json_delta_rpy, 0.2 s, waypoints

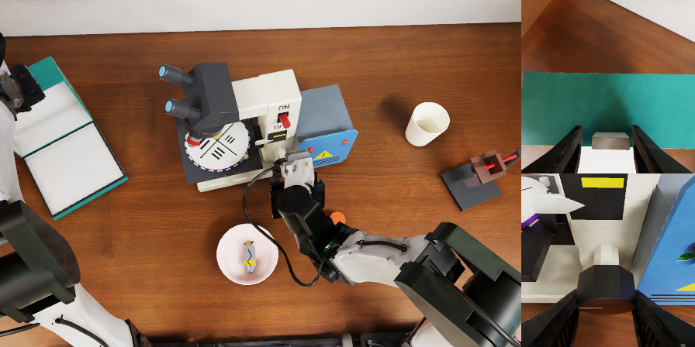R 343 -29 82, 86 17 -47, 19 -98 -2, 42. L 468 469 201, 51 32 -79, 53 -85 0, 42. Camera 24 44 888, 37 -3 -93, -4 -100 1

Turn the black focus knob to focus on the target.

{"right": {"position": {"x": -1.2, "y": 0.9, "z": -1.0}, "rotation": {"roll": 15.2, "pitch": 3.3, "yaw": 0.9}, "grip": 0.35}, "left": {"position": {"x": 1.8, "y": -0.5, "z": -2.0}, "rotation": {"roll": 0.1, "pitch": -0.3, "yaw": -1.2}, "grip": 0.46}}
